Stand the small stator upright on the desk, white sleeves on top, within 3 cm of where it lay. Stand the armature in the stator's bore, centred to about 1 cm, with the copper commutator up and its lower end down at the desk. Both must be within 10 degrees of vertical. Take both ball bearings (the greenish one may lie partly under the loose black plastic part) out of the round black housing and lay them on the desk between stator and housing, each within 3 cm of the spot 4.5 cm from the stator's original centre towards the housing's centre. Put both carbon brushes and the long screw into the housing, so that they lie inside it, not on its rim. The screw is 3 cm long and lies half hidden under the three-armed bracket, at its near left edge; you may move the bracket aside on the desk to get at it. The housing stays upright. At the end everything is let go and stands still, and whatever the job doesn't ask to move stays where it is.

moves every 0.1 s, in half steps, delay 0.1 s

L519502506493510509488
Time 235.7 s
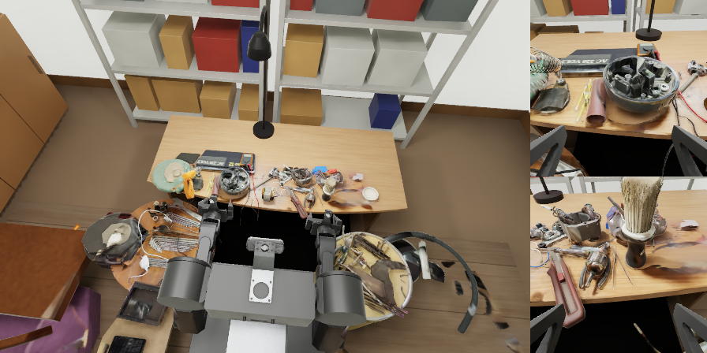C557 R566803403508539592600502490099e566798282 L453797416510532594599501489099e430798298

R504500500 L539504511486520519488
L548492520488526525494
L542490521488526525500
L540500517486526527500
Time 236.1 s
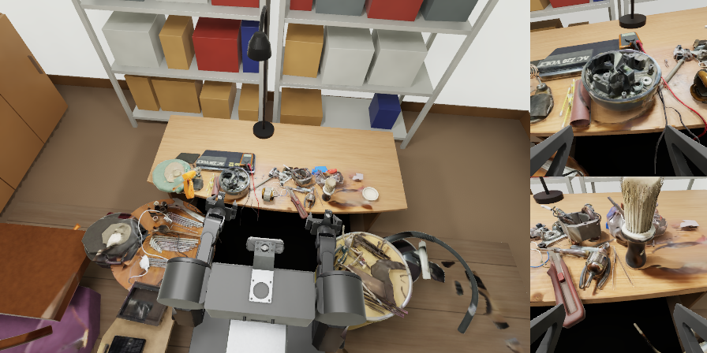C557 R566803403508539592600502490099e566798282 L462797418519544588596512474087e427797306

L542504519484524525500
L540508519484524525500
L540506521484524525500
L538510519484524527500
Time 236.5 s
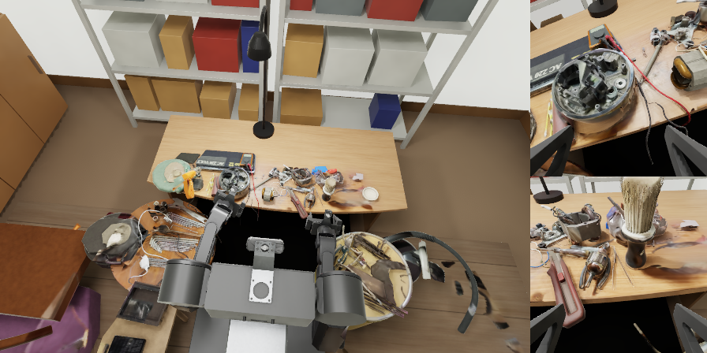C557 R566803403508539592600502490099e566798282 L470797421524556579588522458087e425795317

L540508519484524525500
L540510517482524526500
L540508519482524524500
L538508519484524523500
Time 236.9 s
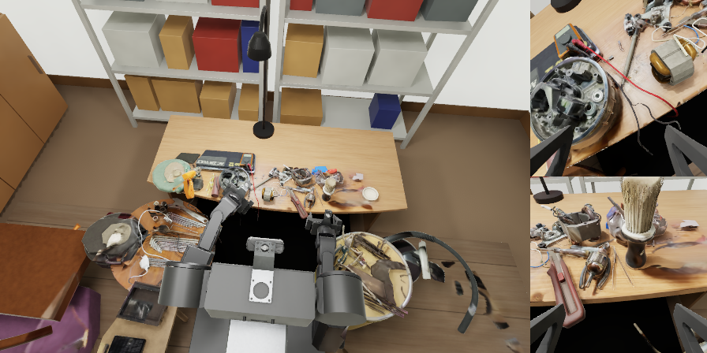C557 R566803403508539592600502490099e566798282 L480797424526569567574530440087e425791331

L538510519484524523500
L539514515482524526500
L540512517482524526500
L549508516482524522500
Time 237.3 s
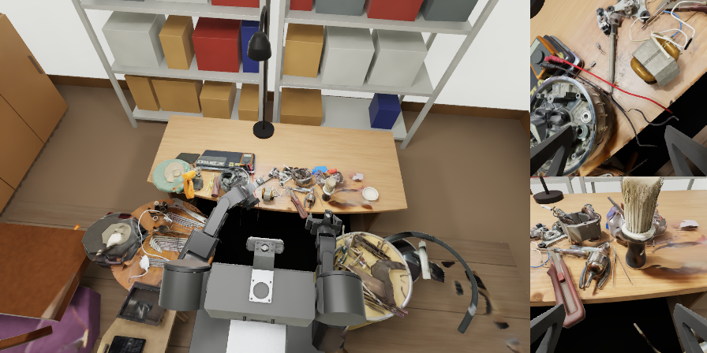C557 R566803403508539592600502490099e566798282 L488798427523582553554535424087e428784347

L549508516482524522500
L547510516480524524500
L544512516480522526500
L544512516482522524500e532440572
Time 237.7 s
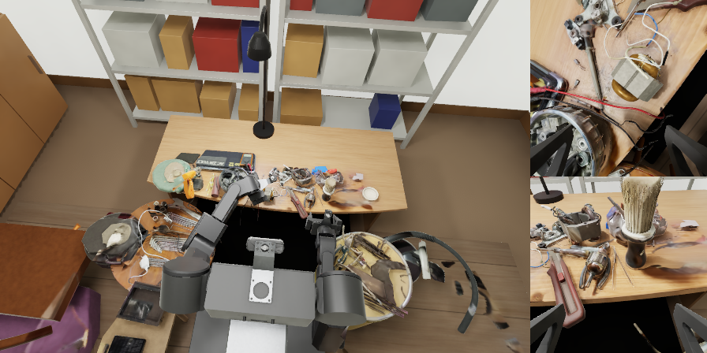C557 R566803403508539592600502490099e566798282 L496798430517590541537532413087e433777359

L543512512480524524500e532436570
L527516516482524530500
L531516513480522524500
L527518506480522526500
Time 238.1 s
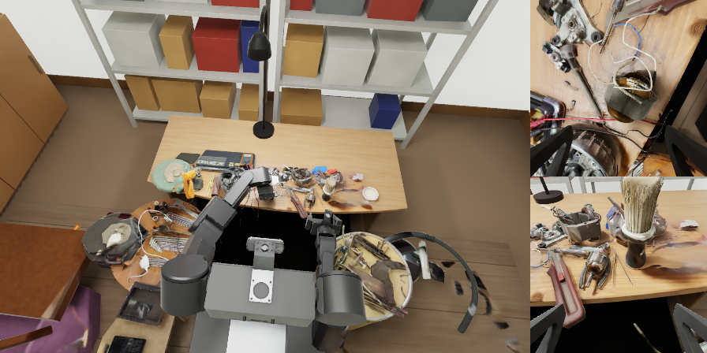C557 R566803403508539592600502490099e566798282 L505798433509596528516526405087e441765372

L517518509480522526500e543424553
L508520505480522526500e538418551
L489520513485520533500
L490524503480520528500
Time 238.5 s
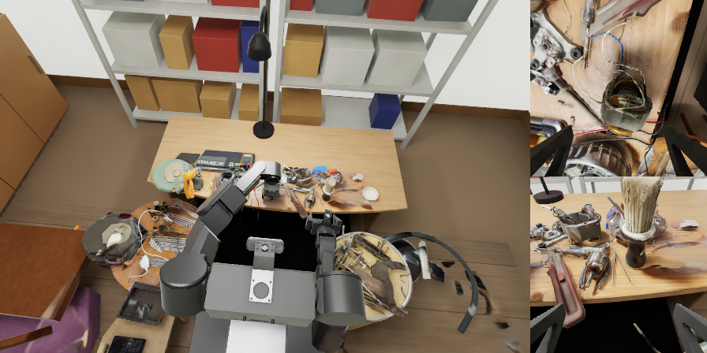C557 R566803403508539592600502490099e566798282 L509800434493599515493514401087e452750382

L496524496480520526500
L492522499487510517500
L486520501493502511500e525458514
L480522502495504510500e517466511
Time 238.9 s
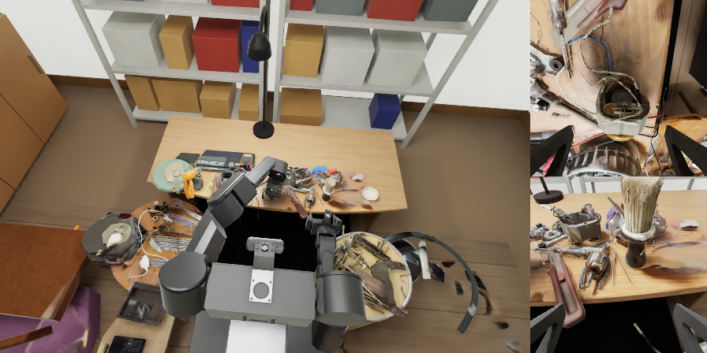C557 R566803403508539592600502490099e566798282 L512804433486599506481504402087e461741385

L469518511499504516500
L482516505495500506500
L496510498496502504500
hold
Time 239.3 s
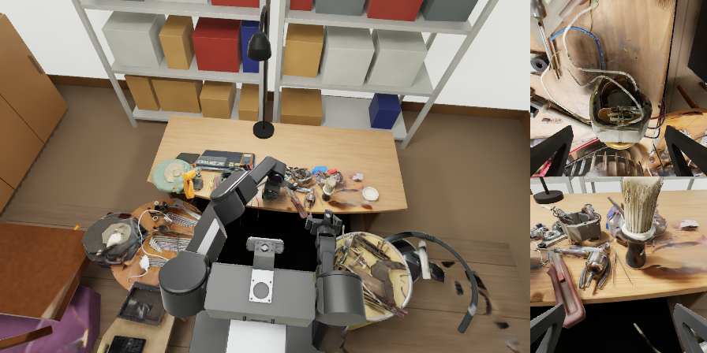C557 R566803403508539592600502490099e566798282 L509807434482598505479501402087e464737386

L494500502
L492500503
L492500503
L496500502
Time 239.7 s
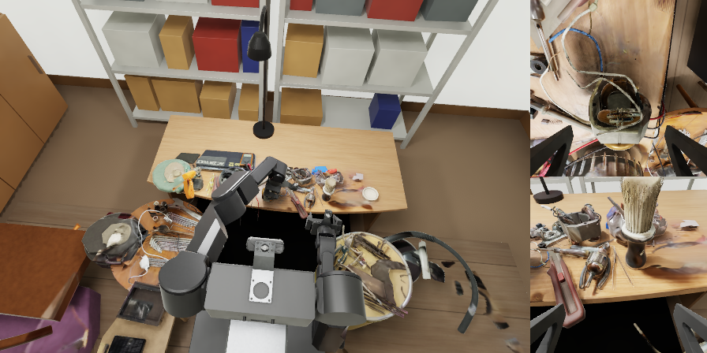C557 R566803403508539592600502490099e566798282 L509807434481598504479500402087e465737386

L496500500
hold
hold
hold
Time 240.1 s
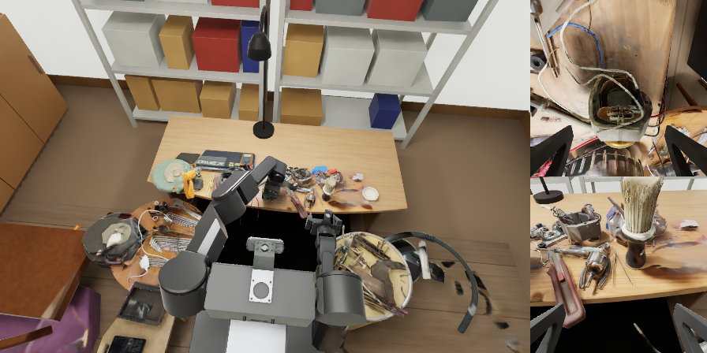C557 R566803403508539592600502490099e566798282 L508807434480598504479500402087e465736386

L500516500
L498528498
L490524499
L492522499
L492522499
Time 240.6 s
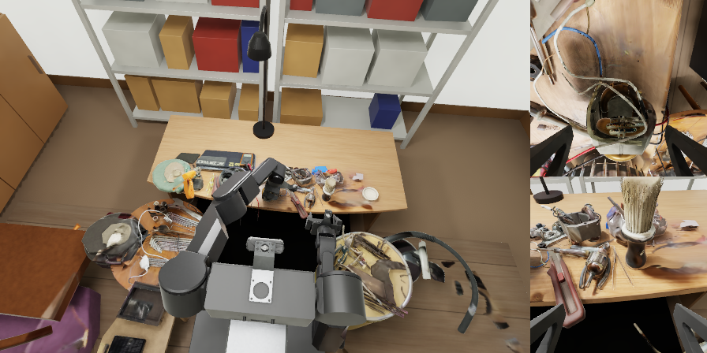C557 R566803403508539592600502490099e566798282 L508811434482598505478501402087e467736386

L494520499
L494518499
L494512499
L494512499
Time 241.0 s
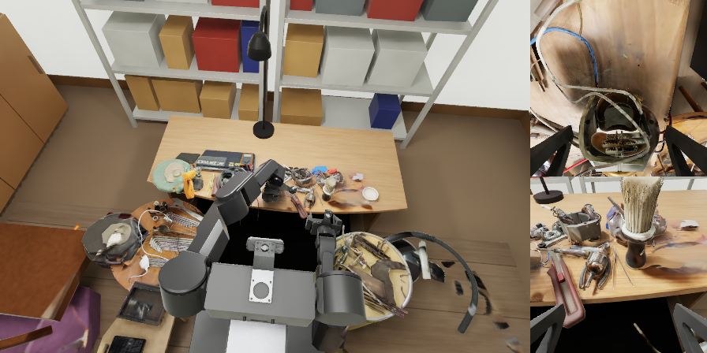C557 R566803403508539592600502490099e566798282 L508814434481598504478500402087e469736386

L494516500
L494518499
L496508498
L496502502
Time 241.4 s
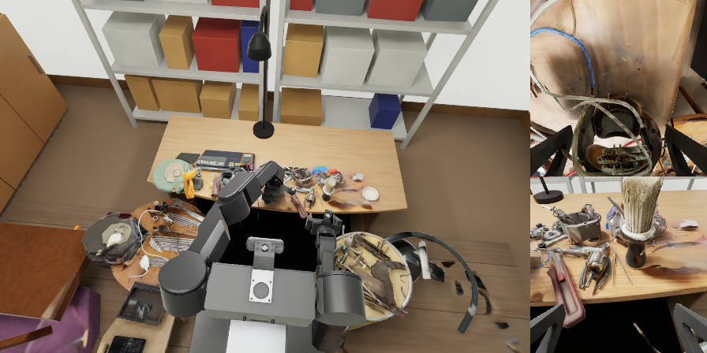C557 R566803403508539592600502490099e566798282 L508816434481598504478500402087e470736385

L496502502502500502460
L496500502502500504460
L500502500500500500460
L498502498500500500460
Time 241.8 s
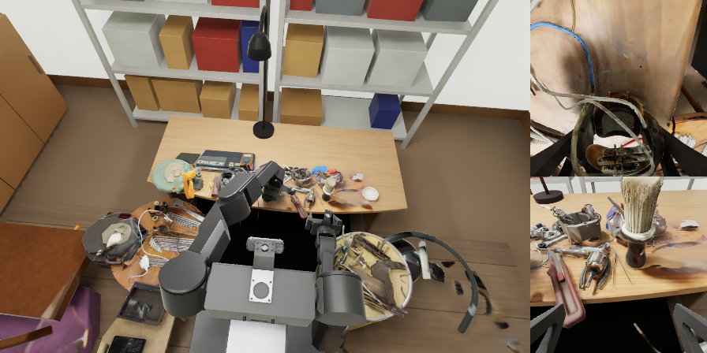C557 R566803403508539592600502490099e566798282 L507817434480598505479500402068e471736385

L500500500500500500460
L500502500500500500460e504496500
hold
hold
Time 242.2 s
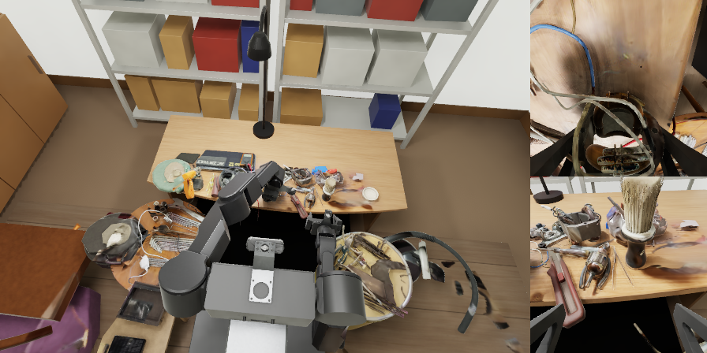C557 R566803403508539592600502490099e566798282 L507817434480598505478501402068e471735385

hold
hold
L500484500500498496490
L500464500501496492490
L506462503506492475490
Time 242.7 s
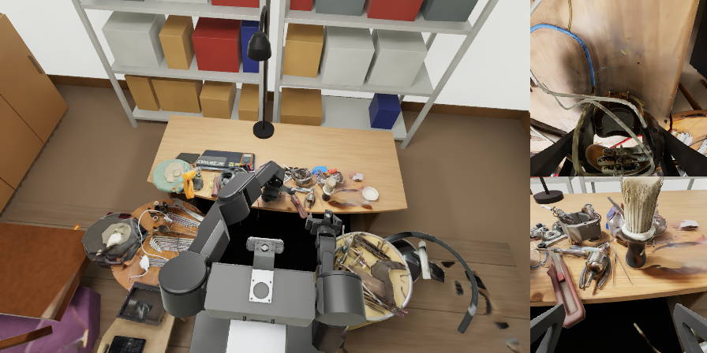C557 R566803403508539592600502490099e566798282 L506816433479598504480500402068e468737385

L511468507511490465490
L514474501511492461490
L520474498511492461490
L524474498511492461490
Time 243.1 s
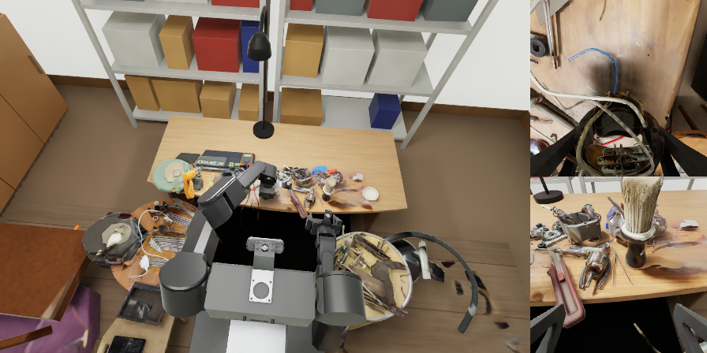C557 R566803403508539592600502490099e566798282 L505812435498600509491508401068e450745384

L522474496511490461490
L518474501511488463490
L516478499511490463490
L516480499511490463490
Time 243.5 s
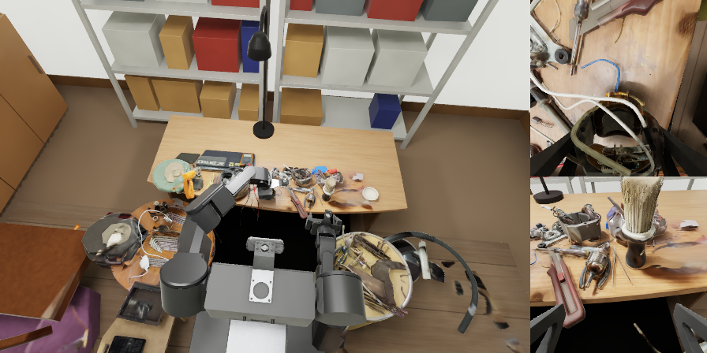C557 R566803403508539592600502490099e566798282 L508811434522596515504514401068e439753380

L514480501513488465490
L512478503513488465490
L514478501511488463490
L512478503511488465490
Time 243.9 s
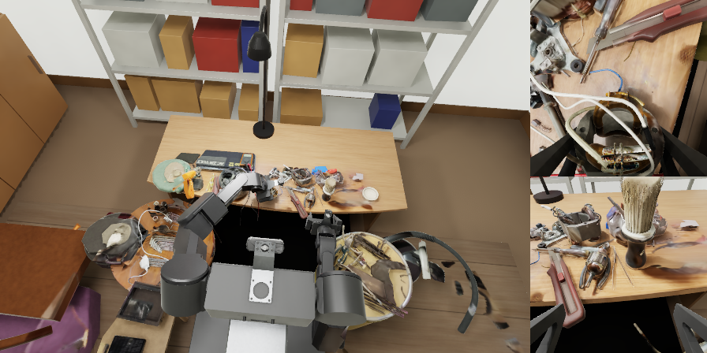C557 R566803403508539592600502490099e566798282 L510811434542587524519518403068e431760373

L512478501511488465490
L510478501513486465490
L510478501513488465490
L510478501511488465490
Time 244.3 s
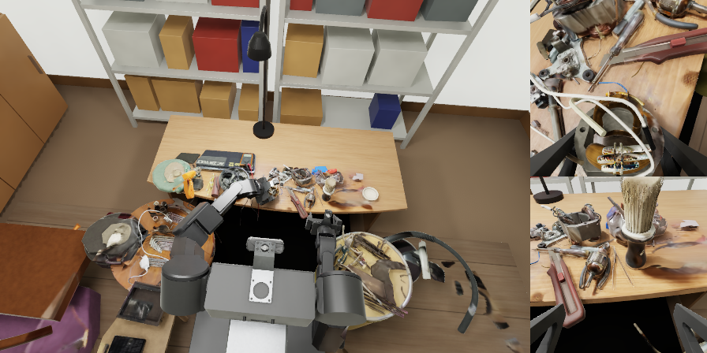C557 R566803403508539592600502490099e566798282 L511811434558573535533518407068e426768366

L510478505511486465490
L508478503513486465490
L508480501513486465490
L508482501511488465490
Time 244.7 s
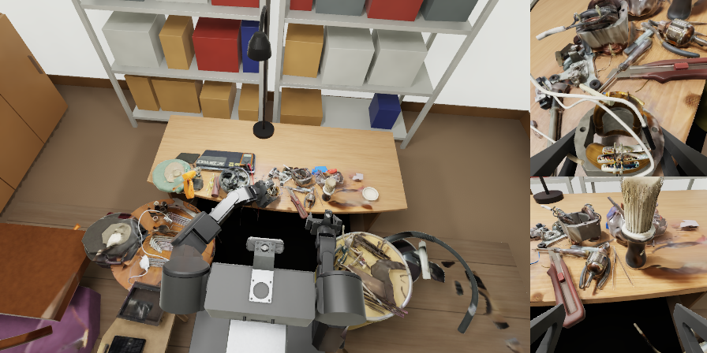C557 R566803403508539592600502490099e566798282 L513811434569556546547514413068e425774359

L508482503511486465490
L507486507511484465490
L510494503511486463490
L512504501507488467490
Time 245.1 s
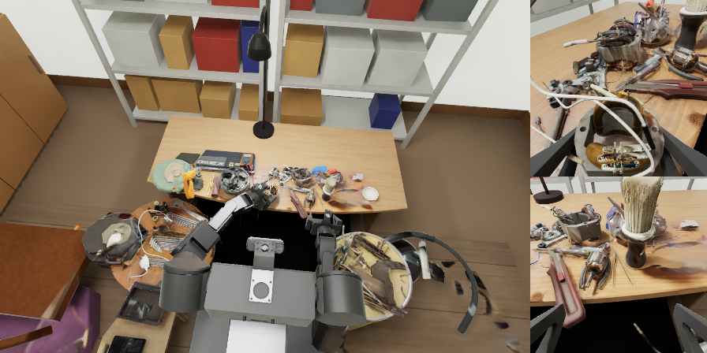C557 R566803403508539592600502490099e566798282 L513811435575530558559507420068e425781351

L506510501506488471490
L502502506504490482490
L502502506501496492490
L507496507503500494490
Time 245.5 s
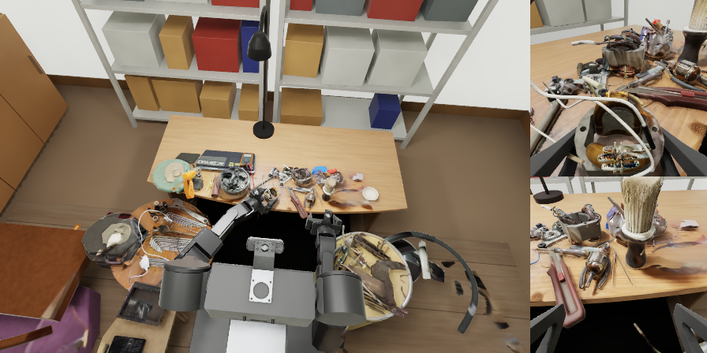C557 R566803403508539592600502490099e566798282 L512814434575521563564501424068e428784348

L507498507
L509500507
L509496507
L507496507
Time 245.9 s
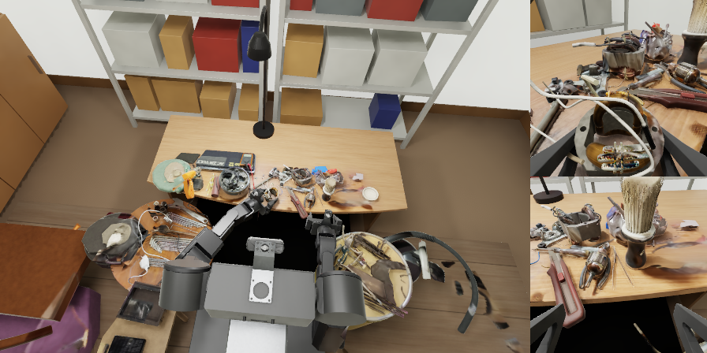C557 R566803403508539592600502490099e566798282 L513815434575518563564500424068e428784348

L504496506500498500530
L504496506500498500530
L506494503500500498526
L504496504500500498507
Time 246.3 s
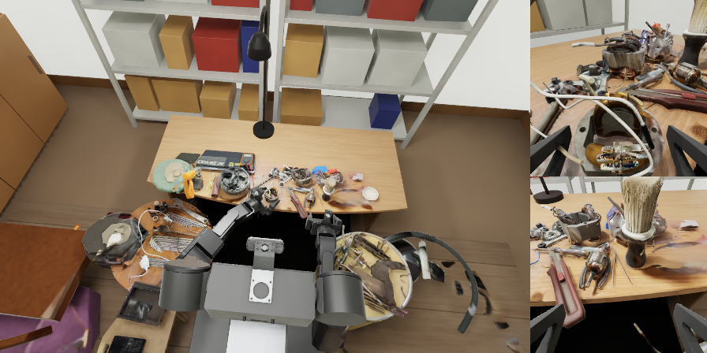C557 R566803403508539592600502490099e566798282 L513814434575518564565500424093e429784348

L500498506
L498500504
hold
hold
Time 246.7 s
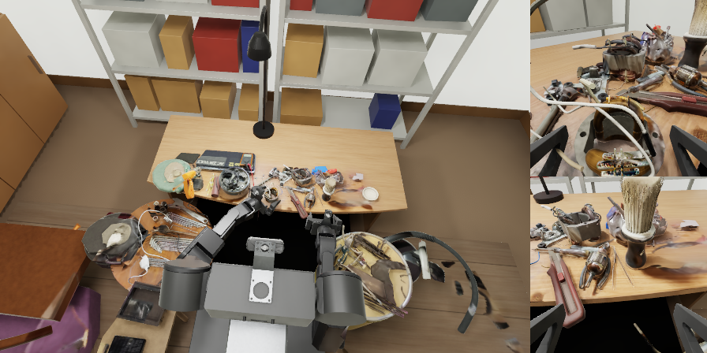C557 R566803403508539592600502490099e566798282 L514814435575518564565500424096e429784348

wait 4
L483496485
L465492471
L452470458
L446456454
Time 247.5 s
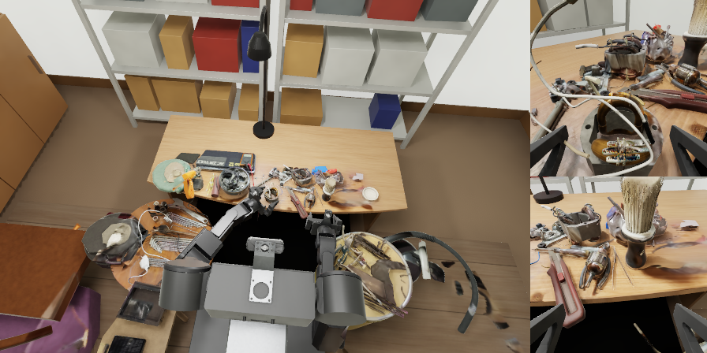C557 R566803403508539592600502490099e566798282 L510814433574519564565500424096e426784345

L465426465
L484406475504500496500
L497424484494490497500
L501452486484480497500
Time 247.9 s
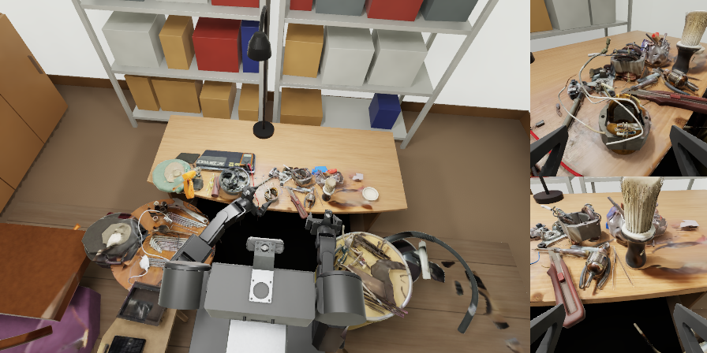C557 R566803403508539592600502490099e566798282 L503803429572522566568499426096e419785339

L503472484478478496500
L514468481477480494500
L505464490479478494460
L496466494479478494460
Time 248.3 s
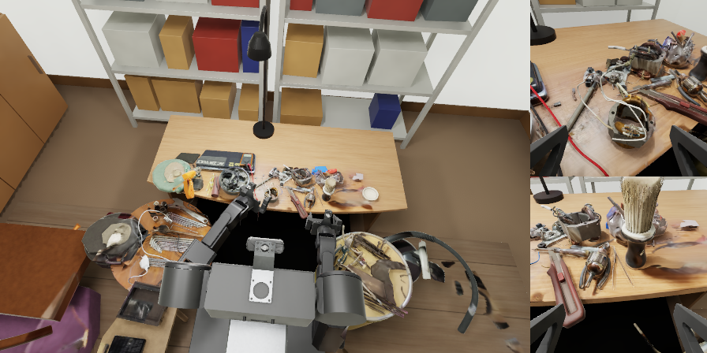C557 R566803403508539592600502490099e566798282 L501800429558536573580488442089e423789335

L490474497478478496460
L488478499478476496465
L484476501480476498482
L482472505482478498495
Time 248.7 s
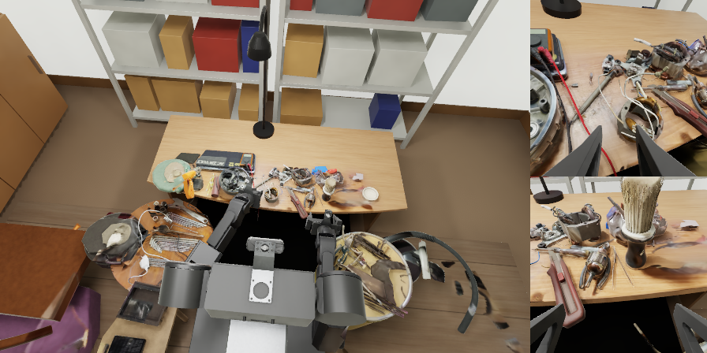C557 R566803403508539592600502490099e566798282 L496799430542553573591478464025e430791335

L477470510482478498500
L473466518482476499500
L475466516482476499500
L479470516482476498500
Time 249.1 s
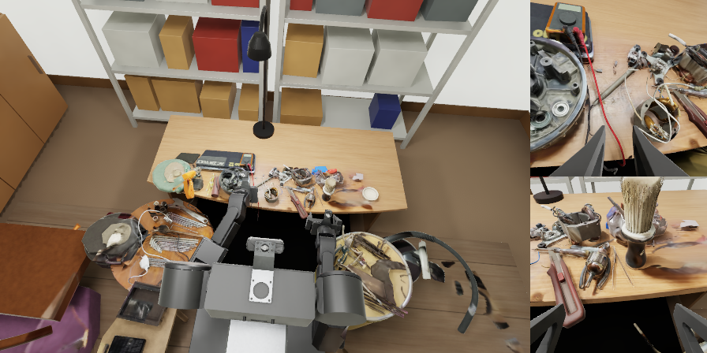C557 R566803403508539592600502490099e566798282 L490798432529565570595475483025e435791338

L477476516480476498500
L473480516478476500500
L471488516478476502500
L471496516476476502500
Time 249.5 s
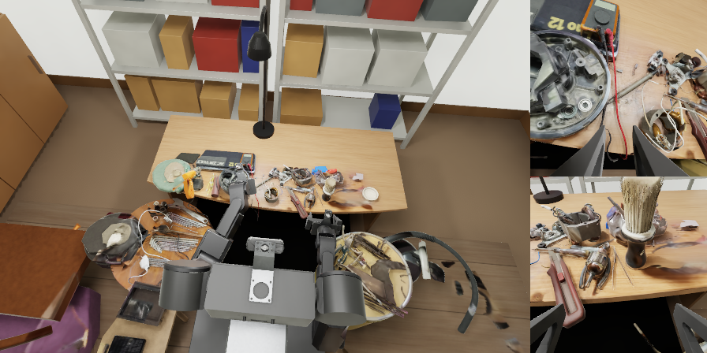C557 R566803403508539592600502490099e566798282 L483793435516577561596474508025e440787346

L475502514474474502500
L475500514476474502500
L481506512476476500500
L477510512474476502500e500466546
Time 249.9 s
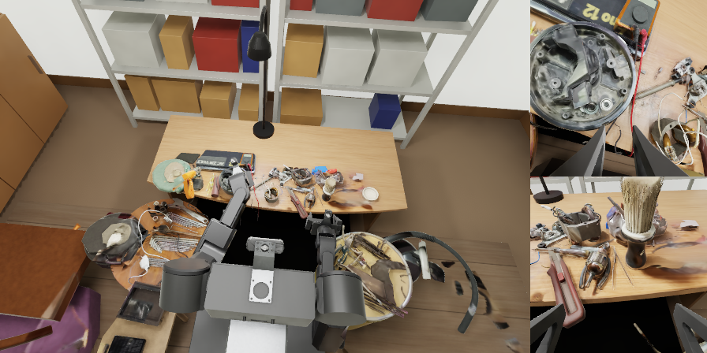C557 R566803403508539592600502490099e566798282 L478793436506587550593478528025e442782354

L483518509472476502500e426406594
L483520509474476506500
L443522515480478526500
L464530507479480514500
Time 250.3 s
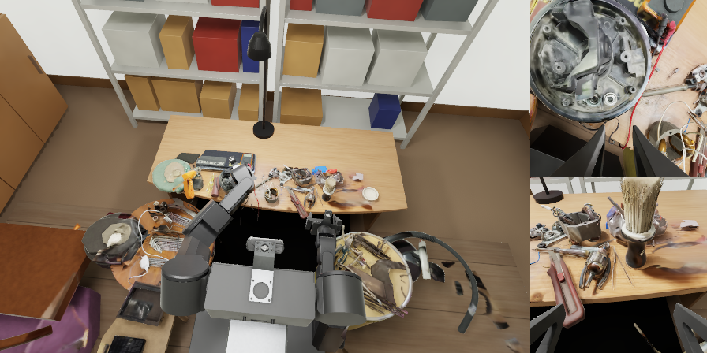C557 R566803403508539592600502490099e566798282 L477795438500594533586483549025e435767369

L496532494482486505500
L501530492486494503500
L498518498494496502500
L498516498496496500500e499484510
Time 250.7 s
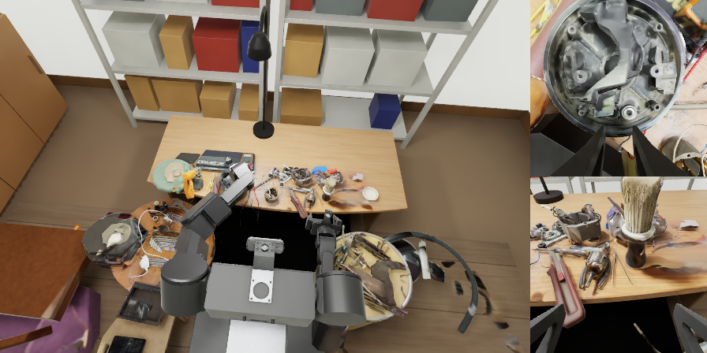C557 R566803403508539592600502490099e566798282 L473800438493597523581492558025e434759375

L502518496494496499500e497482512
L488510503499498506500
L484514503496494502500
L492514499
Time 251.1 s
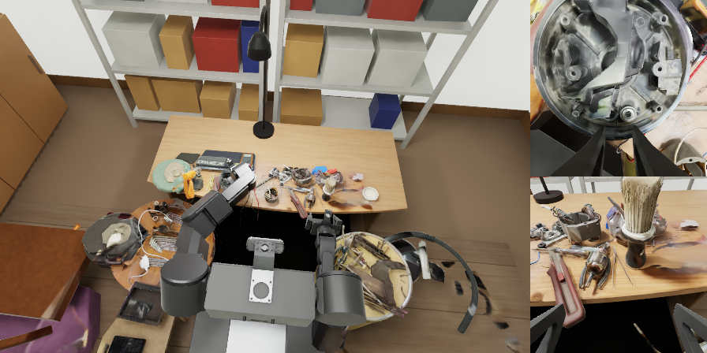C557 R566803403508539592600502490099e566798282 L474803438493598520580493559025e435758376

L496508496
L502504496
L502504496
L502504496
L504504496
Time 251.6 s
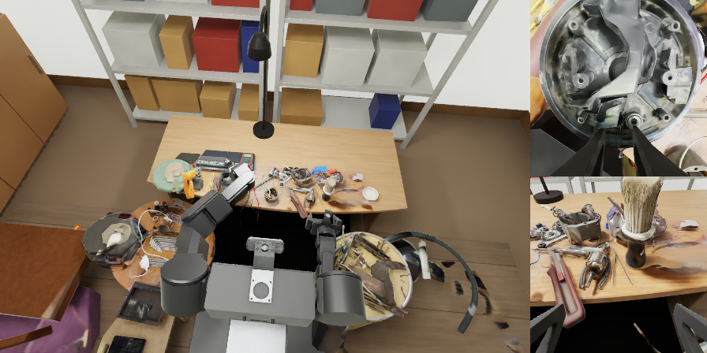C557 R566803403508539592600502490099e566798282 L473804438492598519579494561025e435758376

L502502498
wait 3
L500506498
L500510496
L500512498
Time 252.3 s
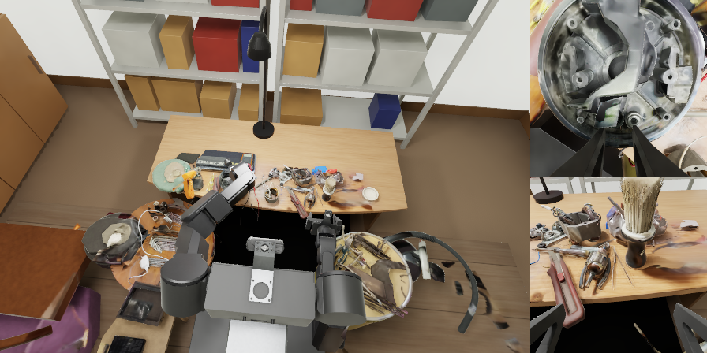C557 R566803403508539592600502490099e566798282 L473804438492598519579494561025e435758376

L500518496
L498524494e496502498
L498524494e496500500
L486508501502500506500
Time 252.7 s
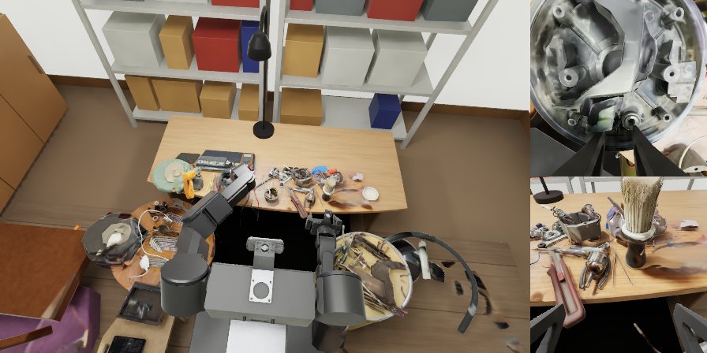C557 R566803403508539592600502490099e566798282 L475807438495598519579492560025e435759376

L488506499
L490506499
L490506499
L490506499
